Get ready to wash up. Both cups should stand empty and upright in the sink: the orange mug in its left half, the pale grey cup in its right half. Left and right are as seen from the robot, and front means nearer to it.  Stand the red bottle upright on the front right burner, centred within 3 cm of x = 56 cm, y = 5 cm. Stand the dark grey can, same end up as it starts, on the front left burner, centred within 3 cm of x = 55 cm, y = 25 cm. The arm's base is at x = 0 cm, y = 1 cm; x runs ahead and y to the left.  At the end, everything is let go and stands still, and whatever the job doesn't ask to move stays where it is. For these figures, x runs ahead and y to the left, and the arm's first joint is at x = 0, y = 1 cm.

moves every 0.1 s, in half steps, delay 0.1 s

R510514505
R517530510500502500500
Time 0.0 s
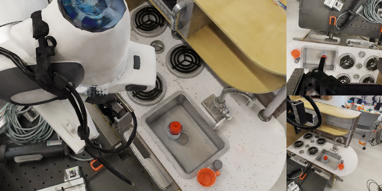C567 R478667316489599505430488570088e374576273

R536564521500504498500
R553592533500508496500
R568622544500512496500
R580642553500516496500
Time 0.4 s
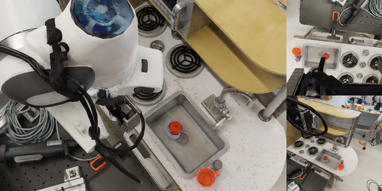C567 R483675318491600505430491571088e381574277

R588654556500520496495
R593660556498522496495
R596662554498524496494
R602660555497526494500
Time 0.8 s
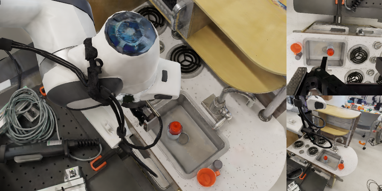C567 R494697326496600506435492576083e400572288

R608656556497526492500
R611656558497526492500
R609660560497524492495
R609664560497524492495
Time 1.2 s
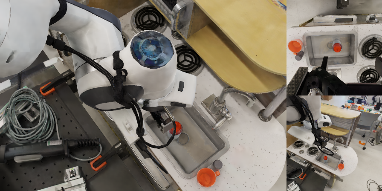C567 R507720333501600506445496583080e422578304

R601670557499522492494
R594676552499522492500
R579674543501520494500
R565670534501518494500
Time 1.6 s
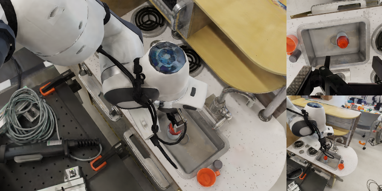C567 R518744340505600504452499588073e441593318

R552646523502514496500
R541624518502510496500
R533588515504508498500
R527558514504506498500
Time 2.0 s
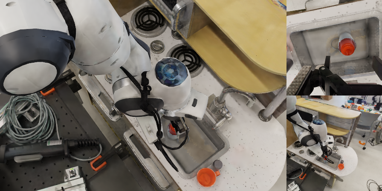C567 R522766342507600502456501590073e454609325

R525530514504506498500
R521510512504506498500
R517502512504506498500
R513498509504504498500
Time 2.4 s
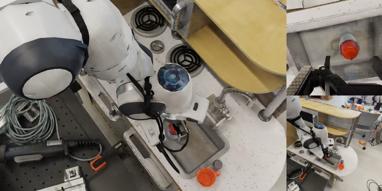C567 R524771343507600502457501590073e457615326

R511500509504504498500
R509500509504504498500
R509500507
R506502503
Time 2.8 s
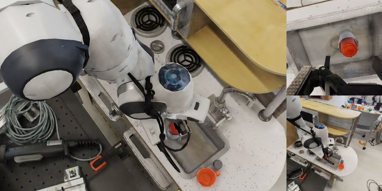C567 R525771343508600503458500591073e457615326

R504502502
hold
hold
hold
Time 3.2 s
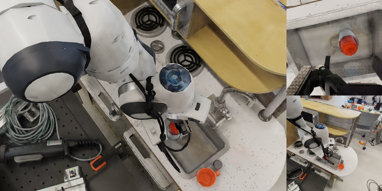C567 R526771344508600504459500591073e458616325

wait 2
R500514500
R500530502
R500554504
R502572504
R504572502
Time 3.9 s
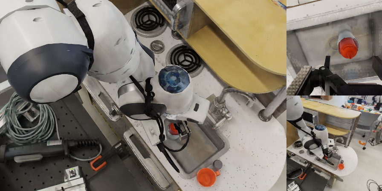C567 R525774344508600504458500591073e459618326

R506564503
R508542503
R508524503
R508510503500500500491
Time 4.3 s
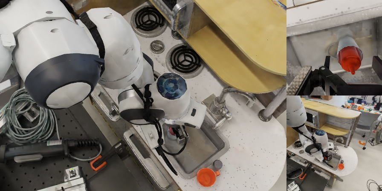C567 R525784344508600503458500591073e462626327

R506502503500500500491
R504500500500500500485
R502500500500500500492
R500502500500500500486
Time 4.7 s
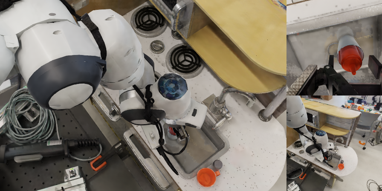C567 R526785345508600503458500591062e462627327

R500502500500500500492
R500502498500500500460
R500502500500500500460
R500502500500500500460
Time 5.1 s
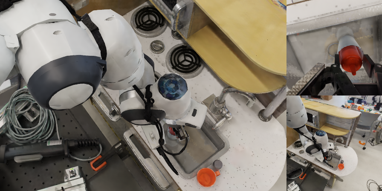C567 R526785345508600503458500591040e463628327

R500502500500500500465
R500502500500500500469
R500502500500500500469
R490484495500500500469
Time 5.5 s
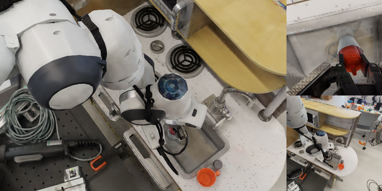C567 R526785345508600503458500591032e463628327

R483466492
R477426490
R473386488
R468350497500506502490
R461328505500510504490
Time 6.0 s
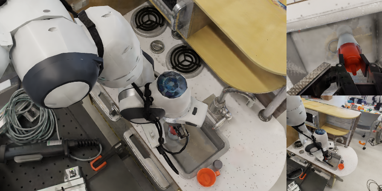C567 R526779345510599504459500591032e460623327

R436342539497520506490
R416364571497528506490
R393408605497536506490
R383446624497540506490
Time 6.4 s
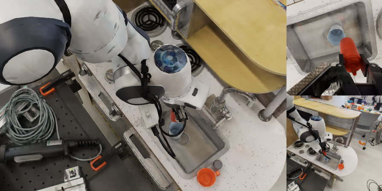C567 R523759353510599504468499595032e450608330

R389480617497538506490
R405500602496534504490
R430518568496526504490
R450530542494520503490
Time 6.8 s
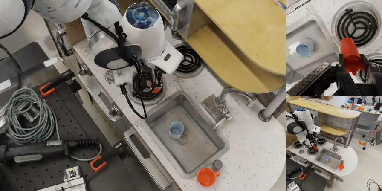C567 R509756373510599504484498599032e437605341

R474534518494512503490
R494532503496508502490
R502526498
R504522496
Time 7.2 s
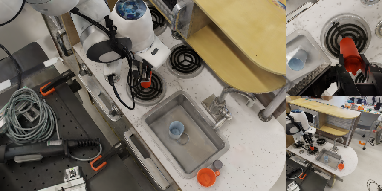C567 R502761380509600502491499600032e434608347

R504520498
R504520500
R502512500
R502506502
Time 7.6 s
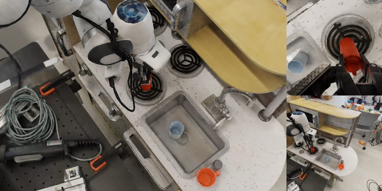C567 R502764379509600501492500600032e435611348

R500504502
R500504500
R498504500
R498504500
R498504500
R498504500
R498504500
R498502500500500500531
R498500500500500500531
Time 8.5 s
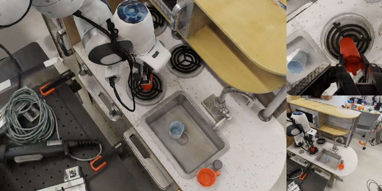C567 R503765379509600501492500600032e435611348

R498498500500500500531
R500494500500500500523
R496474496500500500514
R491454491500500500505
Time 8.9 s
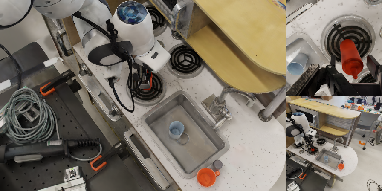C567 R502766379508600501492500600060e435612348

R489426485
R488398479
R504392450498506500500
R519396425498510504500
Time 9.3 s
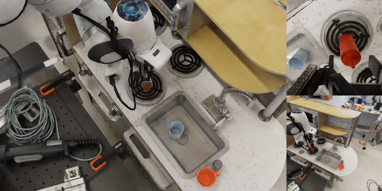C567 R504762380510599502493499600062e434610347

R544418391498518504506
R564440365497522506506
R573480358497526506510
R574512360497526506505
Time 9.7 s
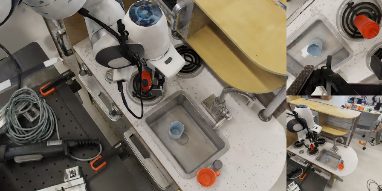C567 R512751369511599501503499600069e434603341

R560560387497526506510
R551602416499524506505
R534630455500520504508
R526644476500514502500
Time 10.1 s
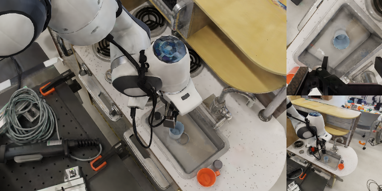C567 R523759347509600498522500598080e445608336

R521628494498508500505
R518608502
R519572508
R519544510
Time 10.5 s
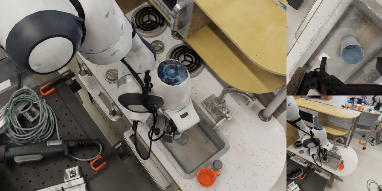C567 R524780344507600497527501596084e454624338

R519514508
R517496508
R514488505
R510486505
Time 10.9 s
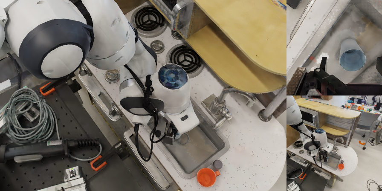C567 R525785345507600497527501596084e456629339

R508486503
R506486503
R504488500
R502488498
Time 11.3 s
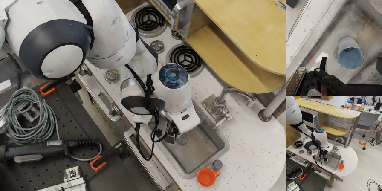C567 R526785345508600497527501596084e456629339

R500490498
R500490498
R498492498
R496494498
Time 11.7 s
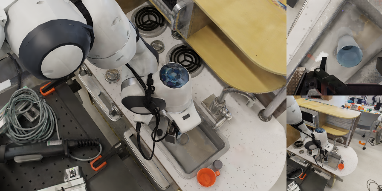C567 R527784345508600497527500596084e456629338

R494496495
R493498493
R493498493
R492498495
